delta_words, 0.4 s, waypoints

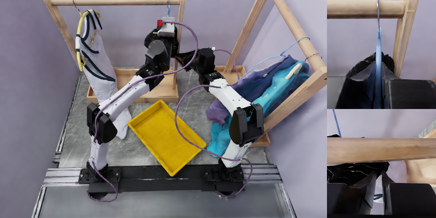R 80 627 689, -43 20 88, 23 97 -10, 12. L 18 467 668, 9 -29 95, 99 -1 -10, 11. Camera 952, 1 86 52, 100 -1 0

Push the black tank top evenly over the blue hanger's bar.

R right 1 up 14 away 3 tipaway 2 ccw 1 close 1 L left 8 up 1 near 1 tipaway 1 tipleft 1 close 11
